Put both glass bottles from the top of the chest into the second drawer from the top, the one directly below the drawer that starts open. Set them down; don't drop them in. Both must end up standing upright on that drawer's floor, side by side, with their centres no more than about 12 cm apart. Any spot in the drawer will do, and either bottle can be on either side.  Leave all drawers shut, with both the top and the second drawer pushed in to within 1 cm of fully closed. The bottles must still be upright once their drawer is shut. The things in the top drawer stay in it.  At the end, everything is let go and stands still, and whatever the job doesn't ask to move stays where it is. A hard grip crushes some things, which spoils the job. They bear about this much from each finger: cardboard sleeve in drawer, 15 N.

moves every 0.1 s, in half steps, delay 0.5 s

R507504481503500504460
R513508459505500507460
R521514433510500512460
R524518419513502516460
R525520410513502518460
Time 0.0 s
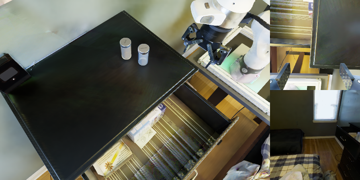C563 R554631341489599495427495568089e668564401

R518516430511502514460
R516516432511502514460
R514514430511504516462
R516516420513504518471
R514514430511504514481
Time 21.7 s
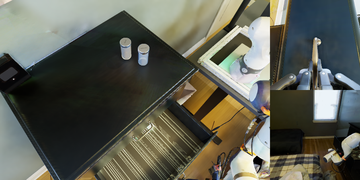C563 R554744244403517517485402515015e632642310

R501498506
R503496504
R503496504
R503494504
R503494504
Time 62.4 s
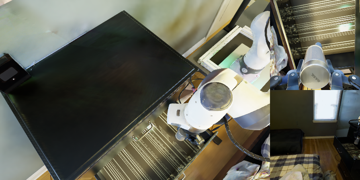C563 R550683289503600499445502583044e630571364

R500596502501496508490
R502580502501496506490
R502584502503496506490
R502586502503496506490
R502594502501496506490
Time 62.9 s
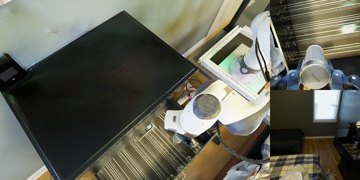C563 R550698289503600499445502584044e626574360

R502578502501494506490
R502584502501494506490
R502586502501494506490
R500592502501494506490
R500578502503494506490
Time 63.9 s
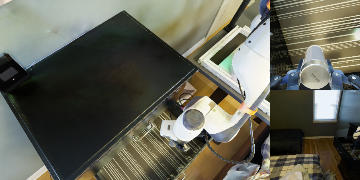C563 R551728289503600499446502584044e615586350

R493532495501494506490
R493528495501494506490
R493526495501494506490
R493520495501494506490
R493520497503494506490
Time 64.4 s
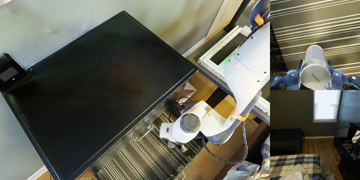C563 R551739290503600499446502584044e611592347

R495522497503494506490
R495522497501494506490
R495518497501494506490
R495514497501494506490
R495510497501494506490
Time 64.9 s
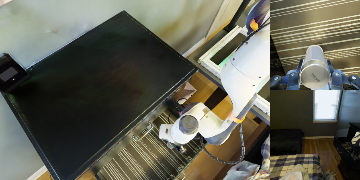C563 R551743289503600499446502584044e609594345

R496508499503494506490
R496508499503494506490
R498508498503494506490
R498508500
R500508502
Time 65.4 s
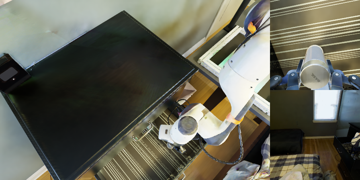C563 R551745289503600499446502584044e608596344

R500508502
R501508504
R501508504
R501508504
R501508504
R501508504500502498526
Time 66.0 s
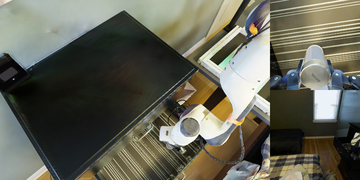C563 R551745289500600500443500582044e609596343

R501508504500502498526
R501508504500500498526
R500504502500500500519
R498494498498500500511
R497486496
R497484496
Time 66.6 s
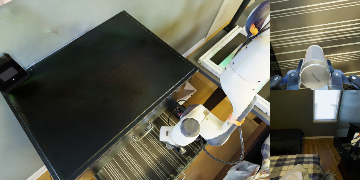C563 R551746289500600500443500582048e609596343

R500486500
R502488502
R505490503
R507490505
R509494505
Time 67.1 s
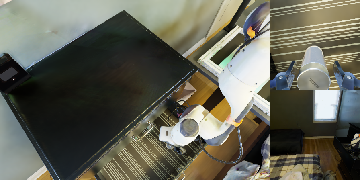C563 R550748289500600500443499582071e608597342

R511496504
R511478506
R511458504
R509412505
R507374503
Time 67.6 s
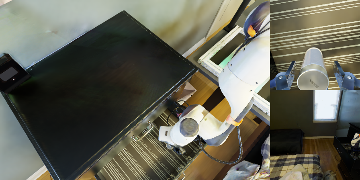C563 R549747288499600500444500583071e609597343

R509346503510496508500
R511334504517494517500
R528342489526492530500
R546356474531492537500
R561398457529492536460
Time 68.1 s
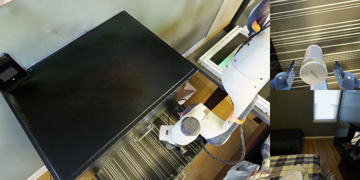C563 R549741288499600500444500583071e611593345

R566434446526494532460
R561462443523494528460
R534484462518496521460
R527494455516498520460
R525496445516498522461
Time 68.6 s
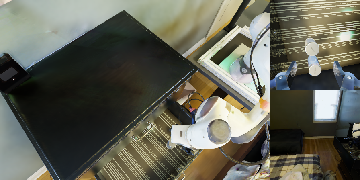C563 R553709284483598514440479577068e626579350

R532500429516496524471
R527506432514496520480
R531514425516496522489
R531520421518496523500
R537522412519494527500
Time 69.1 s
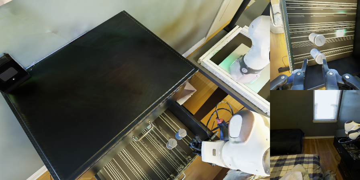C563 R565703277472593523441464572025e635577348

R529522422514496522500
R529540424517494525500
R526556428521494529500
R524564429522494531500
R517584436522492531500
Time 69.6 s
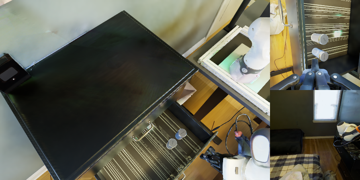C563 R574702268461587530443451566000e639580341

R509598446522492531500
R500608455522492531500
R491584463516494524500
R483584471515494526500
R476584478515492526500
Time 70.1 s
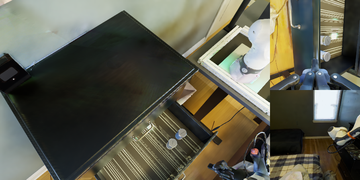C563 R582708260448577538448437558000e644588330

R473592484517492529500
R481574483514492524500
R467564500509494519500
R454552514505494515500
R456534514502496512500
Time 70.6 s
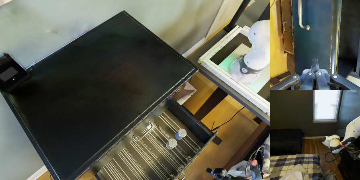C563 R583724257437564544456423547000e647604318

R458526516499496506500
R463522519498496502500
R465520522
R466518526498494500500
R465514533496494501500
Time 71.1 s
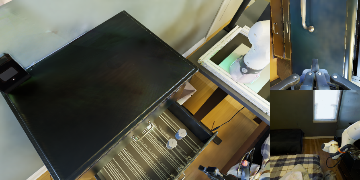C563 R577734261430554548463416540000e648614313

R466512537496494501500
R451508555
R436506572
R436506572
R431506579
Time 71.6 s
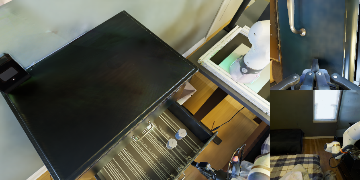C563 R571736265430553548464416540000e646614313

R429506580
R429506582
R428506584
R428506584
R428506584
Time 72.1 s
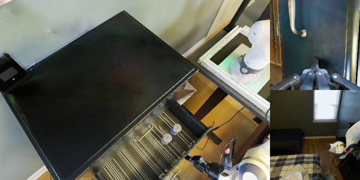C563 R564736273429553546464416540000e644611315

R428506586
R428506584
R429506584
R429506584
R435504579
